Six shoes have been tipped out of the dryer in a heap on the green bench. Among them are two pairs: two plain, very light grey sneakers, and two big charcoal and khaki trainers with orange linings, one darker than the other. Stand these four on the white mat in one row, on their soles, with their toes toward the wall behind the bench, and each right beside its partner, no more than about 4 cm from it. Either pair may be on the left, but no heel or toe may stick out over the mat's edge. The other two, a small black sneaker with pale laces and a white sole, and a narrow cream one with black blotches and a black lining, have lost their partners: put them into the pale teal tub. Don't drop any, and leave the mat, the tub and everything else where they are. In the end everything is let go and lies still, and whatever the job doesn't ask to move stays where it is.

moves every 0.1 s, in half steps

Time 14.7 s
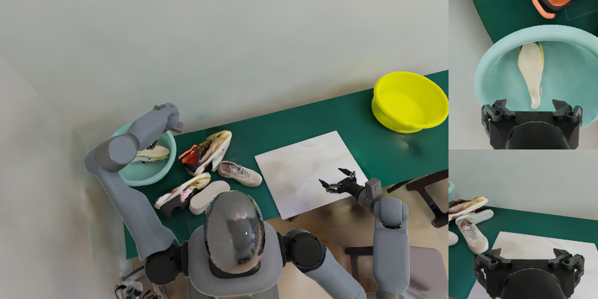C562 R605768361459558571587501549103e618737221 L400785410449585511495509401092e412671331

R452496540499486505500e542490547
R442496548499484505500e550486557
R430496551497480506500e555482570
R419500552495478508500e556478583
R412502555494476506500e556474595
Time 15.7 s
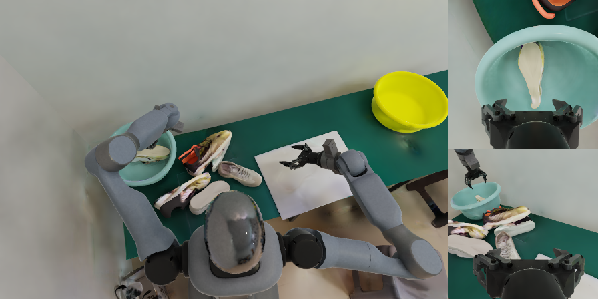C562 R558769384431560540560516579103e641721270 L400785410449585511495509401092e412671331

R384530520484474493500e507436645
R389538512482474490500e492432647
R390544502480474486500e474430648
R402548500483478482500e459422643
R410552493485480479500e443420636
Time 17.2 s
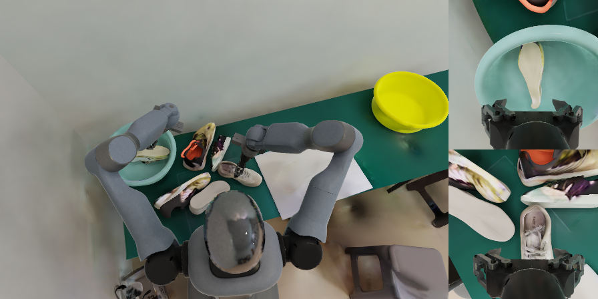C562 R511807380478597494535513593103e582672348 L400785410449585511495509401092e412671331

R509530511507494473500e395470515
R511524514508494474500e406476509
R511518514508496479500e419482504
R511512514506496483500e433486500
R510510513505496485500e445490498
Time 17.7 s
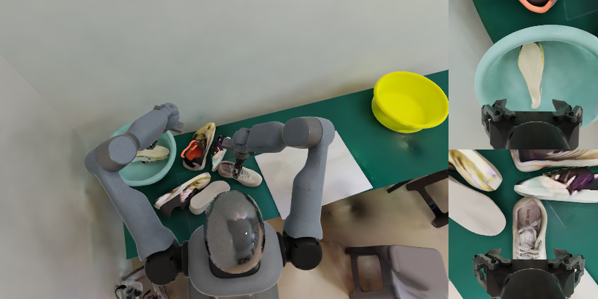C562 R512813383497600499532502595103e561667350 L400785410449585511495509401092e412671331

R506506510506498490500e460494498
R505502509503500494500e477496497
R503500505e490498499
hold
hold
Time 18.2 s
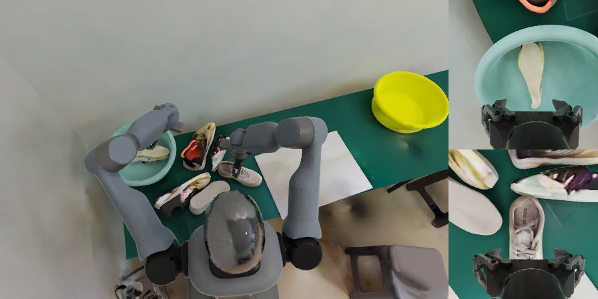C562 R513813384501600501531499595103e556667350 L400785410449585511495509401092e412671331

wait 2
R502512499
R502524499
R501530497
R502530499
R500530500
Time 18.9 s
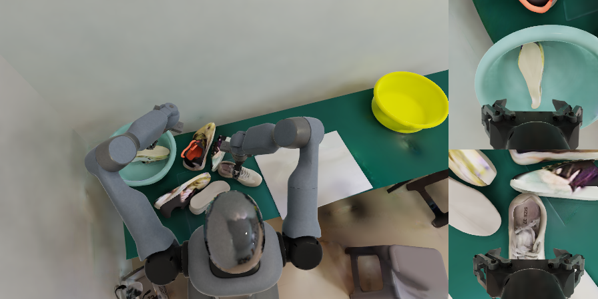C562 R513819384501600501532499595103e555670352 L400785410449585511495509401092e412671331

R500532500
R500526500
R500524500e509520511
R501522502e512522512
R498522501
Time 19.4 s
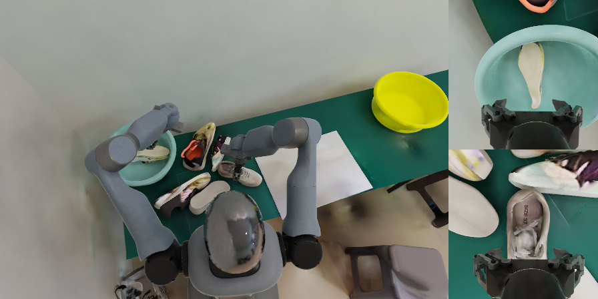C562 R514825384502600501532499595103e555675355 L400785410449585511495509401092e412671331

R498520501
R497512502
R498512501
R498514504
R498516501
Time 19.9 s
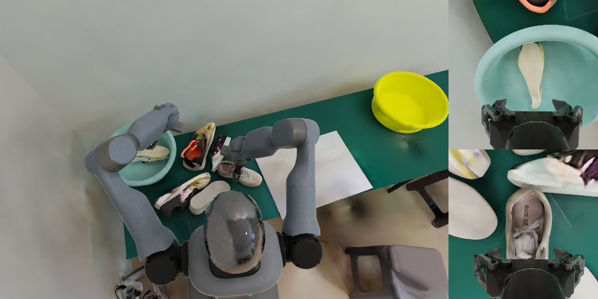C562 R514829384501600501532499595103e555678356 L400785410449585511495509401092e412671331

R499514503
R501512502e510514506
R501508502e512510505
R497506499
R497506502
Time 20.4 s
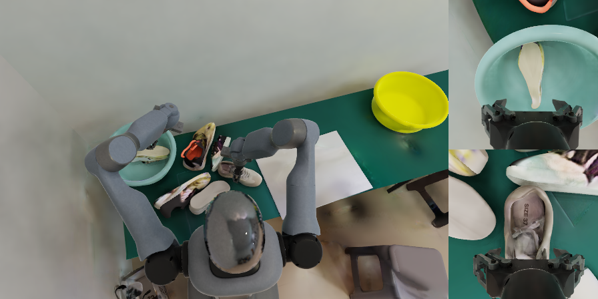C562 R514831384502600501532499595103e556681357 L400785410449585511495509401092e412671331

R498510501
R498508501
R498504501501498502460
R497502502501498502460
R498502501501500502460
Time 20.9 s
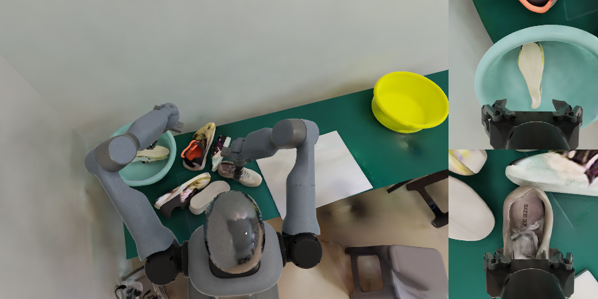C562 R514832384501600501531498595079e556681358 L400785410449585511495509401092e412671331

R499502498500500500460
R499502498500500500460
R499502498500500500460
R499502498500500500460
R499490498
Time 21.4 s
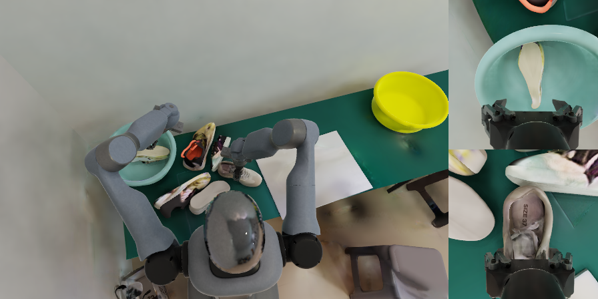C562 R514832384501600501531498595078e556681358 L400785410449585511495509401092e412671331

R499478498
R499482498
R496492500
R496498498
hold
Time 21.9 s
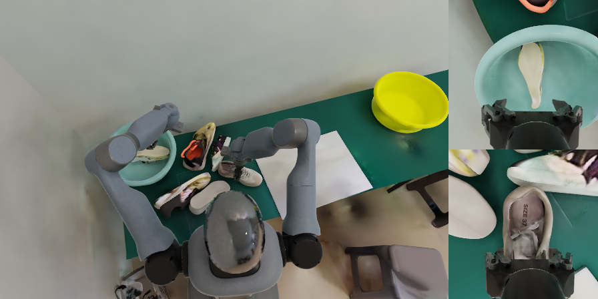C562 R514830384502600501531498595078e556679357 L400785410449585511495509401092e412671331

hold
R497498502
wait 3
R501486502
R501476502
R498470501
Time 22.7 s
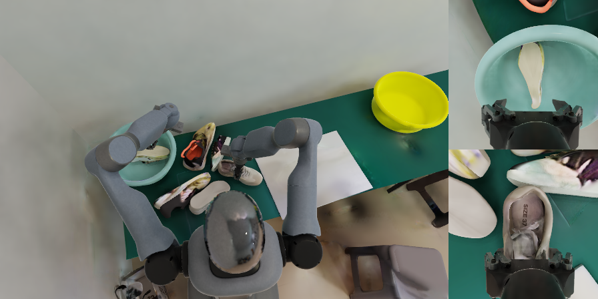C562 R514827384501600502531498595078e557677356 L400785410449585511495509401092e412671331

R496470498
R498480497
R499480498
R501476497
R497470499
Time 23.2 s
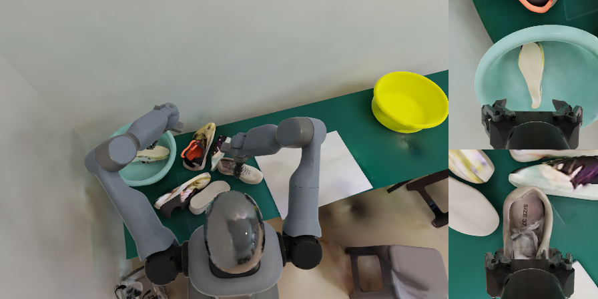C562 R514820384501600502531498595078e558672353 L400785410449585511495509401092e412671331

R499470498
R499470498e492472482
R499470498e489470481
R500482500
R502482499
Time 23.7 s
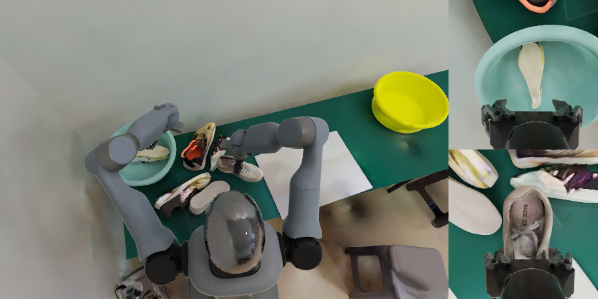C562 R513814384501600502531498595078e558667350 L400785410449585511495509401092e412671331

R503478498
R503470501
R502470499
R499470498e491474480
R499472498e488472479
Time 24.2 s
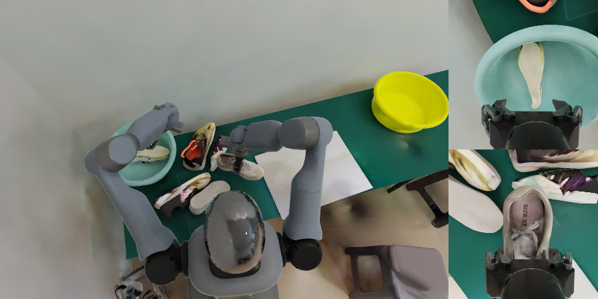C562 R513806384501600501531498595078e558662346 L400785410449585511495509401092e412671331

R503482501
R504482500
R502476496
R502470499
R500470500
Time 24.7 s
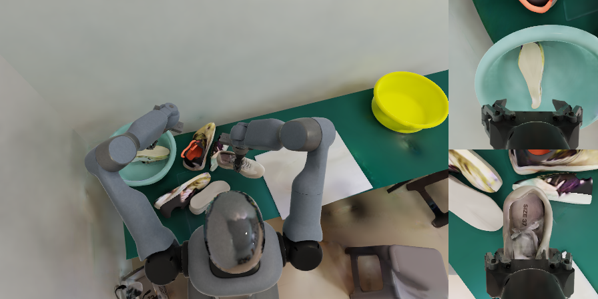C562 R514800384501600501531498595078e557658343 L400785410449585511495509401092e412671331

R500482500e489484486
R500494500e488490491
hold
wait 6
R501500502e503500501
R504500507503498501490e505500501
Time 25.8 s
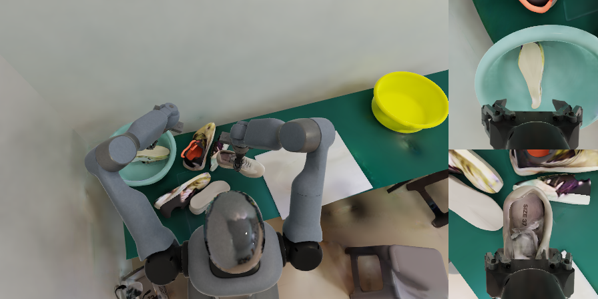C562 R514799384501600502531498595078e556656341 L400785410449585511495509401092e412671331

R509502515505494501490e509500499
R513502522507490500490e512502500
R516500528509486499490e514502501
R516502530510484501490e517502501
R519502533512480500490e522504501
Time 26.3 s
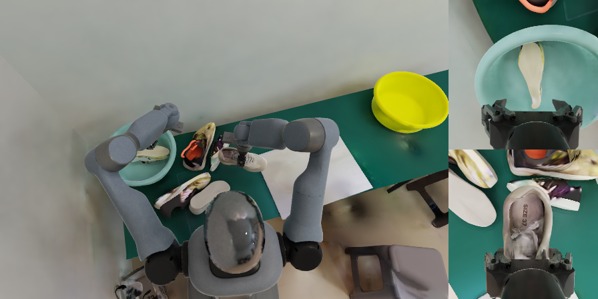C562 R517799391500599510518490598078e559656341 L400785410449585511495509401092e412671331

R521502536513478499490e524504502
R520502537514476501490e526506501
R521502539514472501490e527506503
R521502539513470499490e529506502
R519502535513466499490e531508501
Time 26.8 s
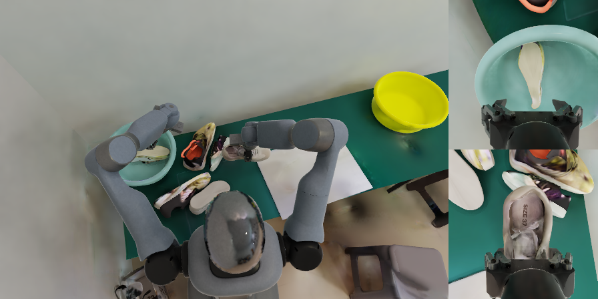C562 R522799401496597523492477597078e566657342 L400785410449585511495509401092e412671331

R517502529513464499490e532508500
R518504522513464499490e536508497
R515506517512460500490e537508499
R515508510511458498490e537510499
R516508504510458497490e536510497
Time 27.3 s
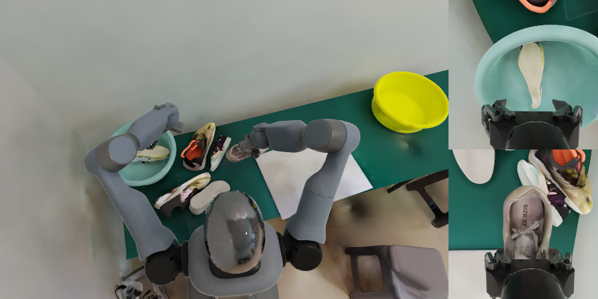C562 R526800406488594531457467584078e575659341 L400785410449585511495509401092e412671331

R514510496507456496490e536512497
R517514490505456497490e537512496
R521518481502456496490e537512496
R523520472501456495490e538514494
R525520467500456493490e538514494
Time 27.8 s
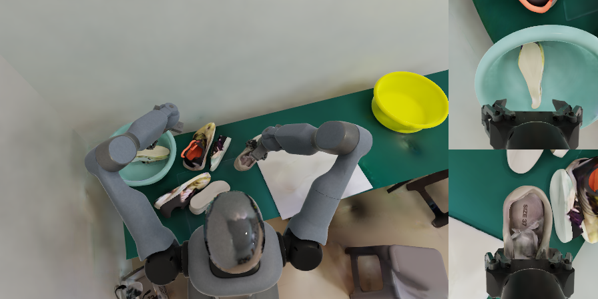C562 R531804402480594527425468558078e584662340 L400785410449585511495509401092e412671331

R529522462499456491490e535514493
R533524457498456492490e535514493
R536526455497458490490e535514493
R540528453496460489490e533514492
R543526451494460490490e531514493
